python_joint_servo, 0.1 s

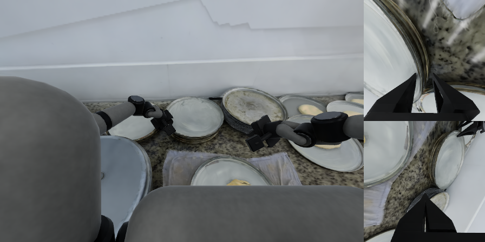R joints -76 75 -103 -111 -21 -2 -10, 417 -213 166, 49 36 -79, 64 48 61, 0. L joints -39 35 -47 -74 -49 -33 -50, 556 142 46, 16 -25 -96, -51 81 -30, 36. Torso joints 682. Base. Camera 63 60 609, 70 0 -72, 0 -100 -1
right.servo_j([-1.325, 1.302, -1.798, -1.942, -0.361, -0.038, -0.168])
right.gripper.move(0.000)
left.servo_j([-0.681, 0.617, -0.819, -1.293, -0.852, -0.576, -0.877])
left.gripper.move(0.036)
torso.move(0.682)
base.move(0.000, 0.000, 0.000)

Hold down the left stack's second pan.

left.servo_j([-0.690, 0.625, -0.820, -1.305, -0.834, -0.577, -0.900])
